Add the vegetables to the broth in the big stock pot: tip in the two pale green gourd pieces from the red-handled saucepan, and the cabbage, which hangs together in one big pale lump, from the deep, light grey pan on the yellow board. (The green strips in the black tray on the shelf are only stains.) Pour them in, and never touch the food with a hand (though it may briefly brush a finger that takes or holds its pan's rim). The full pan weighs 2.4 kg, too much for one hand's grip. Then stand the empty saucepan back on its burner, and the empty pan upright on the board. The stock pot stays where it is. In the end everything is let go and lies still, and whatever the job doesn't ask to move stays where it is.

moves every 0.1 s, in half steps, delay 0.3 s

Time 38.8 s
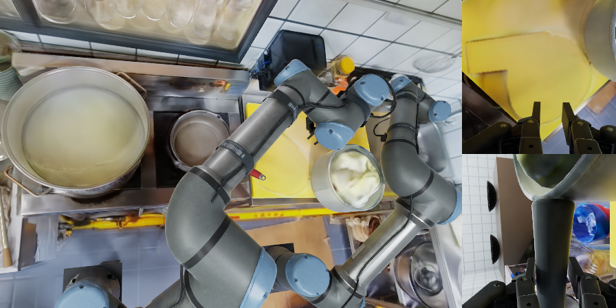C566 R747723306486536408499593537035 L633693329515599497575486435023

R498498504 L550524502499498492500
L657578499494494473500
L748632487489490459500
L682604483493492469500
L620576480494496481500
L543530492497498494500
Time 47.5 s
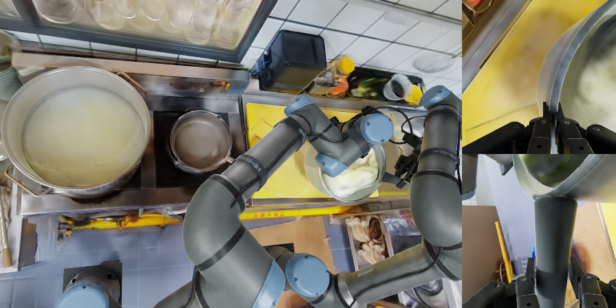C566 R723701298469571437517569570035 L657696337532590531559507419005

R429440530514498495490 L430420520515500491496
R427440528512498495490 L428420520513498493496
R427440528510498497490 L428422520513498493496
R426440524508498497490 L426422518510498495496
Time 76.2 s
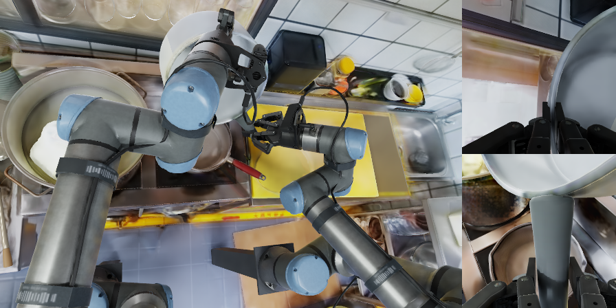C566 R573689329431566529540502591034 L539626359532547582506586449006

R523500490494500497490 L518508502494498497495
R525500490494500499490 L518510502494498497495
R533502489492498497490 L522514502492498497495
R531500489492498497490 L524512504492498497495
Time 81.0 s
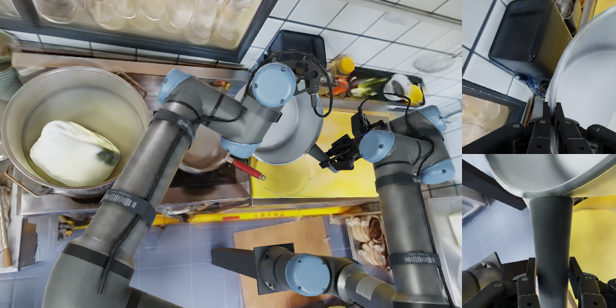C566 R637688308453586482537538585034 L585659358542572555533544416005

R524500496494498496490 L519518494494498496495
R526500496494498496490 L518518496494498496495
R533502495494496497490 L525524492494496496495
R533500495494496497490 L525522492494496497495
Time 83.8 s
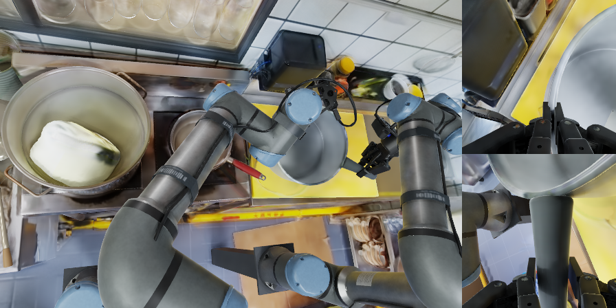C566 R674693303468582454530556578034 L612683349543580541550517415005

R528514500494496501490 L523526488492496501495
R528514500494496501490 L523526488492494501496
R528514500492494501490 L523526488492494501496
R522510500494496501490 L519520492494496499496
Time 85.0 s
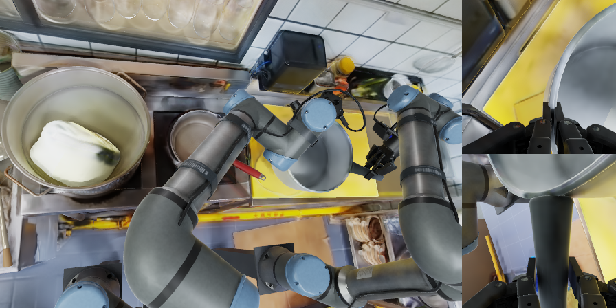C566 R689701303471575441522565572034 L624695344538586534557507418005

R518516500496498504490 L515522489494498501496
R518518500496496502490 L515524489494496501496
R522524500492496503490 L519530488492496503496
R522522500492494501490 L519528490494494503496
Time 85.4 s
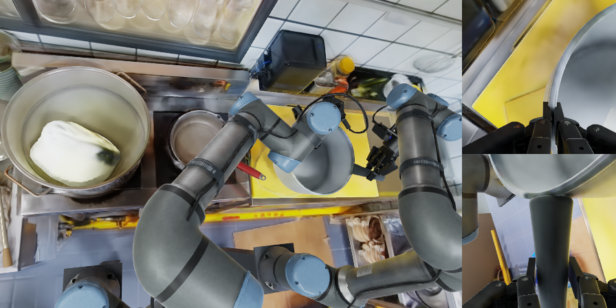C566 R693704303472573438520568571034 L627698343537587532559505419004

R522522500492496503490 L521528490492496503496
R524522500494496503490 L521526488494496503496
R522524500494496503490 L519528488492496503496
R518518500496496502490 L515522489494496503496
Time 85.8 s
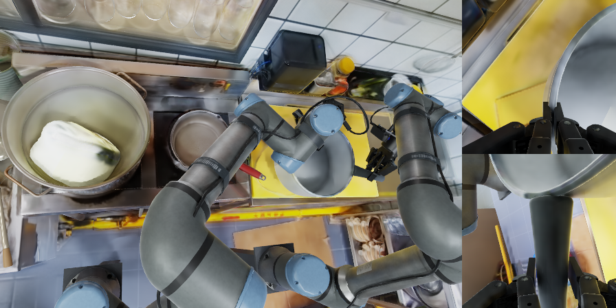C566 R697708303473570434517571568034 L630703341534589530561503421004

R516518499496496502490 L515522489494496501496
R516520499496496504490 L515524489496496504496
R518524500494496503490 L515528487494496503496
R516522501494496503490 L515526489494496503496
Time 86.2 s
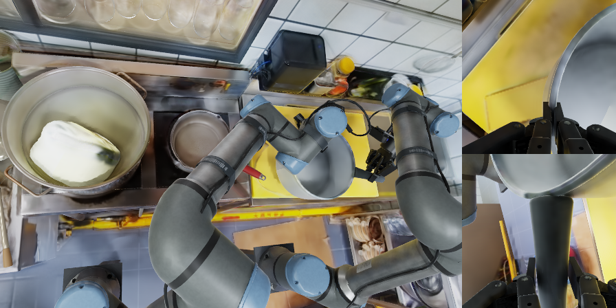C566 R701711303473567431514574566034 L633707339532591527563501422004

R514518501494498503490 L513524491494498501496
R514518501496498504490 L513520491496498502496
R512516499496498504490 L513518491496498502496
R512514499 L511516491
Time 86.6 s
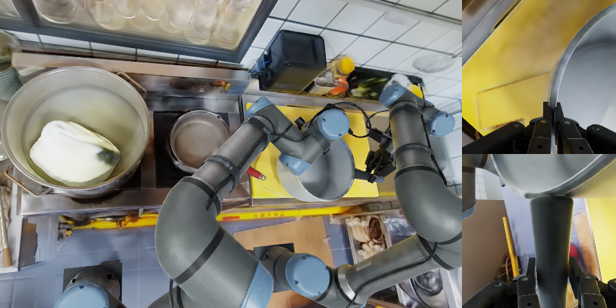C566 R704715303474564428511576564034 L635711338530592525565499424004

R510512499496498502490 L509516493496498502496
R508512499 L509514493
R506510499496498502490 L506512495496498502496
R506508499 L506510495
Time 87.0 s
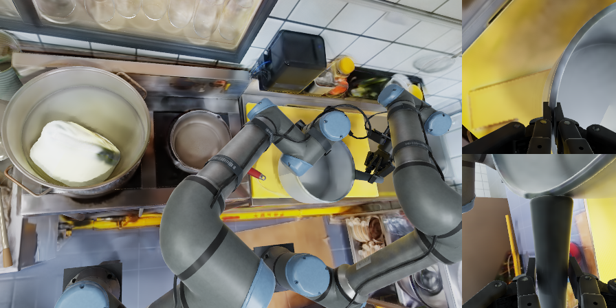C566 R707718303474562426510578562034 L637714336529593523566498425004

R504508500 L506510497498498502496
R504508500498498502490 L506510497
R504508500 L504510496498498502496
R504508500 L504510494
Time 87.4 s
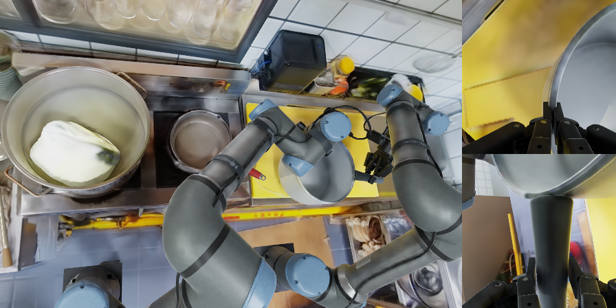C566 R708719303474561425509579561034 L638715336529593522567497425004

R502506498 L504508496
R502506500498498502490 L504508496
R502506500 L504506496498500502496
R502506500 L504508496
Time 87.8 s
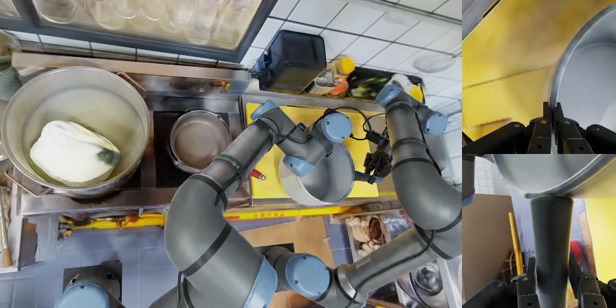C566 R709720303474560424508579561034 L639716335528594521567497426004

R502504500 L502506496
R502504500 L502508496
R502504500498500500490 L504508496498498502496
R502506500 L504508496
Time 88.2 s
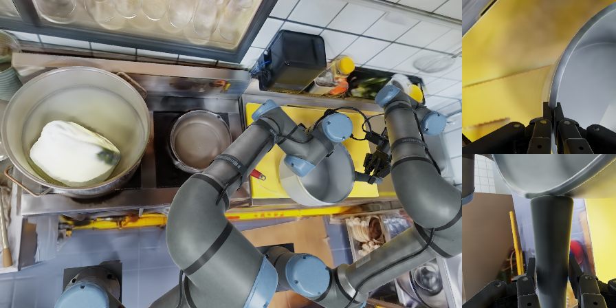C566 R710721303475560424507580560034 L640717335527594521567497426004

R502506500 L504508496
R500504498498498502490 L502506496
R502504498 L504506496
R502504500 L504506496
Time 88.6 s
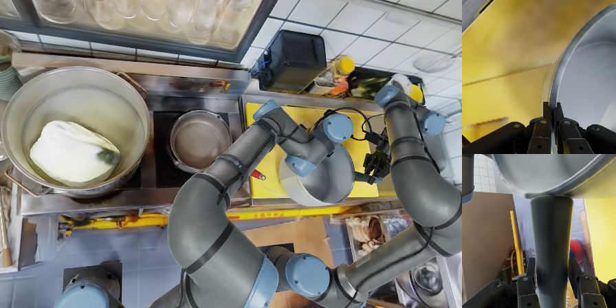C566 R710722303475559423507580559034 L640718335526594520568497427004

L502506498
L500504498
hold
hold
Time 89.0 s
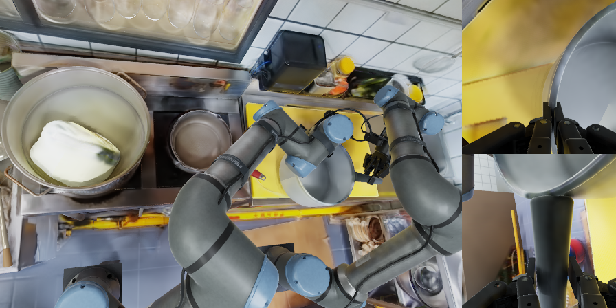C566 R711723303475559423506580559034 L640719335526594520568497427004

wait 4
L500504498498500500496
R498500502498500500490 L500506500
L500506500496500500496
R496500502496500500490 L500508502
R496500504 L498506502
R496498504496500500490 L498506504496500500496
R496498504 L500504502
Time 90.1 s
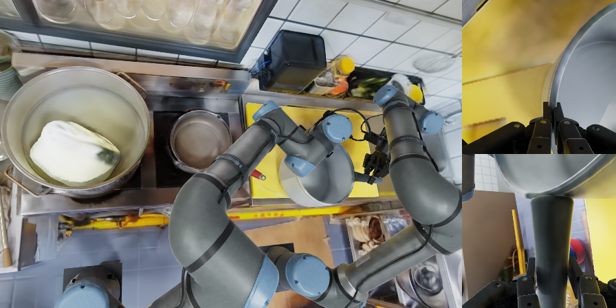C566 R711723303475558422506581558034 L640720335527595519568495427004

R496500502 L500506502
R496500504496500500490 L500506502498500498496
R496500504 L500508502
R496500504 L500508502
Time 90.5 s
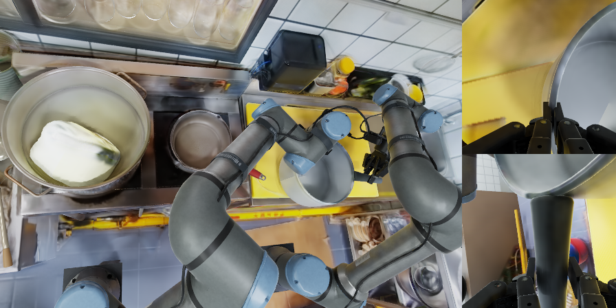C566 R711723303475557421507582557034 L640720335527595517568494427004

R498500502498500498490 L500506502498500500496
R496500504 L498508502
R496498504 L498506502496500500496
R496502502 L500506502
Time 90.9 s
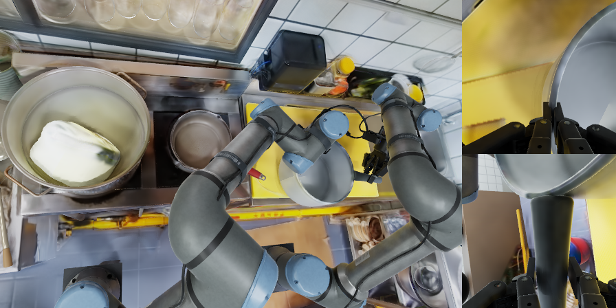C566 R710723304476556421507583556034 L640721336528595517568493427004

R498504502 L500508500
R498506502 L500508500
R498506500 L500508500
R498504500 L500506500
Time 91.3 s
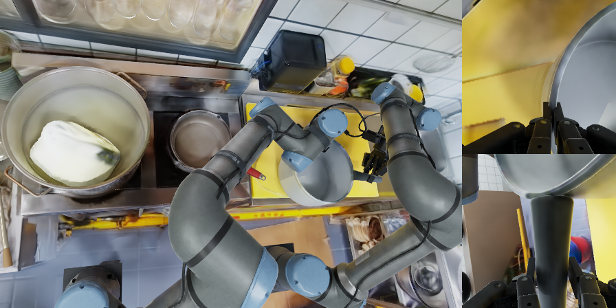C566 R710723304476556420508583555034 L640722336528595515568492427004

R498506500 L500508500
R498506500 L500508498
R498508500 L500510500
R498508500 L500510498
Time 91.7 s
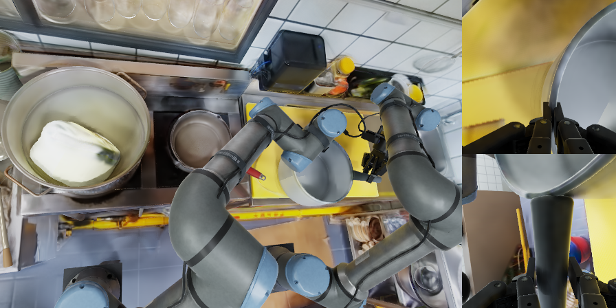C566 R710724304476556420508583555034 L640723336528595515568492427004

R500500500 L500500500
hold
R500498500
hold
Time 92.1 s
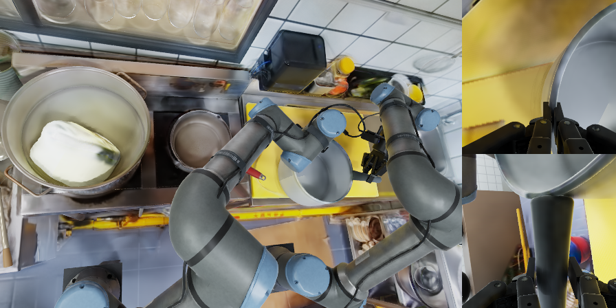C566 R710724304476556420508583555034 L640723336528595516568492427004

hold
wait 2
R500500500500500500540 L500502500500500500540
R500500500500500500540 L500502500502500500540
R500500500500500500540 L500500502502500500540
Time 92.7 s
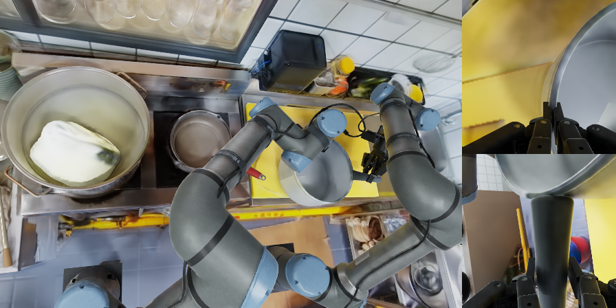C566 R710724304476555420508583555034 L640723336528595515568492427004

R500500500500500500540 L498502500500500500540
R500502500500500500533 L500500500500500500540
R500502500500500500520 L500500500500500500540
R502502500500500500507 L498500502500500500533
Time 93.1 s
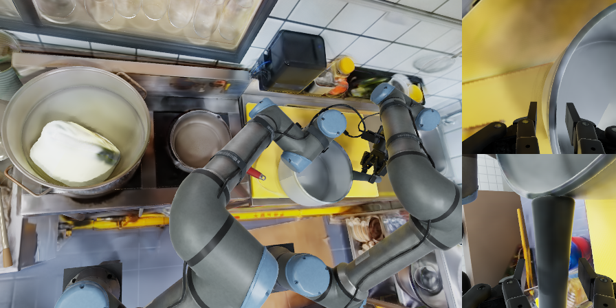C566 R710723304476555420508583555061 L640723336528595516568492427036

R500500500 L500500500500500500521
L500500500500500500509
hold
hold
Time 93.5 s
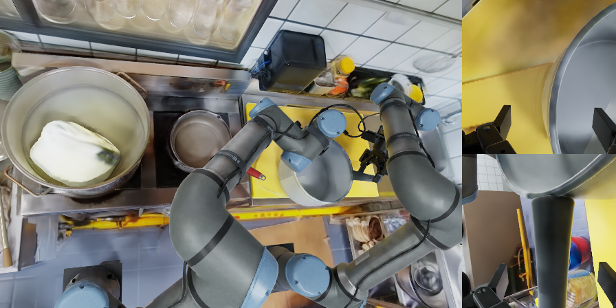C566 R710724304476555420508583555087 L640723336528595516568492427083

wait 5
R503492510 L498488498
R506484521 L494476496
R513468539 L487454491
R514458549 L483438490
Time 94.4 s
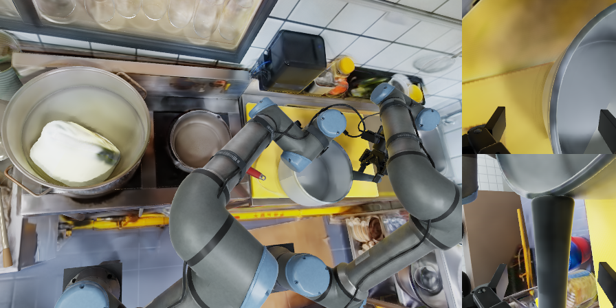C566 R710723304476555420508583555087 L640723336528595516568492427087

R516436554 L475422488
R512422549 L473416488
R509416537 L475416490
R508422529 L477422490
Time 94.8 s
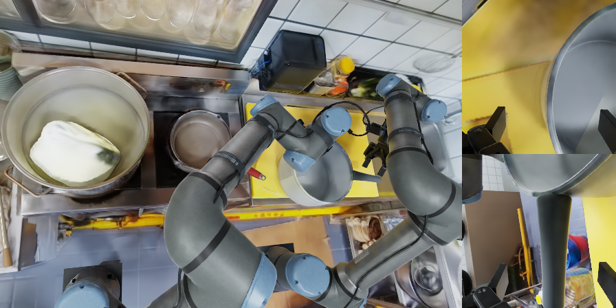C566 R713716312476555420508583555087 L637713334528595515568492427087

R505442516 L483442492
R503456512 L486454495
R499480506 L492478499
R500492504 L494486501
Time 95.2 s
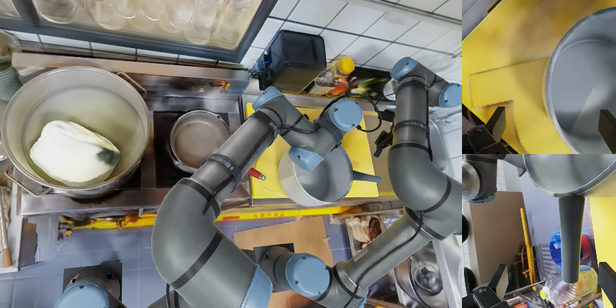C566 R715701318476555420508583555087 L633700332528595516568492427087

L498496502
hold
hold
hold
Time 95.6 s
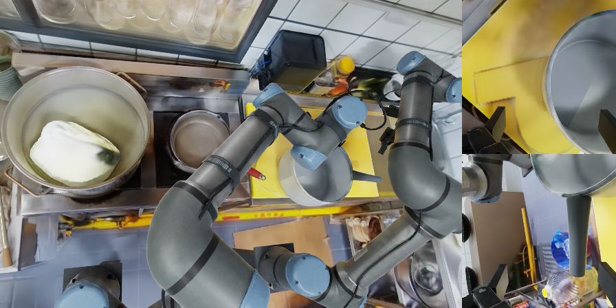C566 R715698318476555420508583555087 L632697332528595516568492427087

hold
hold
hold
hold
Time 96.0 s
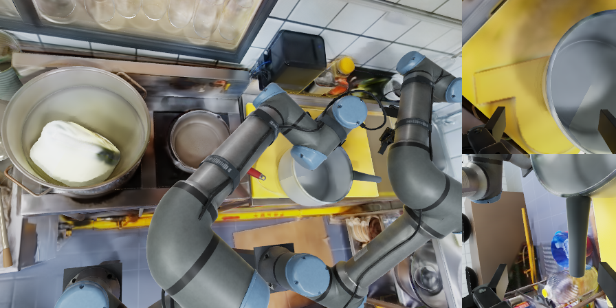C566 R715699318476555420508583555087 L632697332528595516568492427087

hold
hold
hold
hold
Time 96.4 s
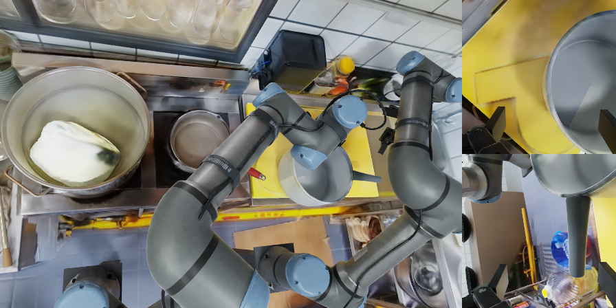C566 R715699318476555420508583555087 L632697332528595516568492427087

hold
hold
hold
hold
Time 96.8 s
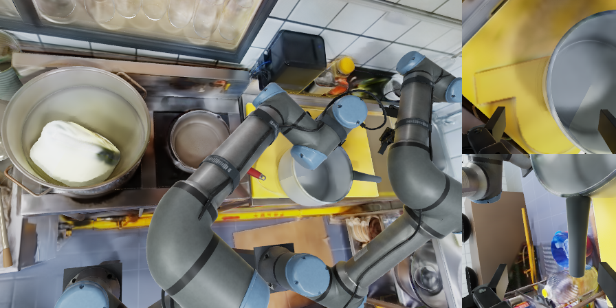C566 R715699318476555420508583555087 L632697332528595516568492427087

done
